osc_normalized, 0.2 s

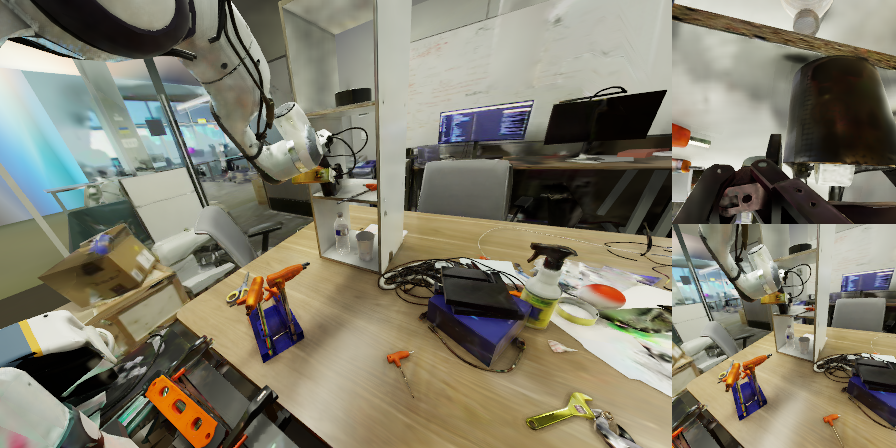R 796 130 361, 66 14 -74, -26 96 -5, 64. Camera 146 -367 552, 72 55 -42, 56 -82 -10

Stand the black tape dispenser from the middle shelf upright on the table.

[-0.130, 0.002, 0.082, -0.006, 0.004, -0.069, 0.43]
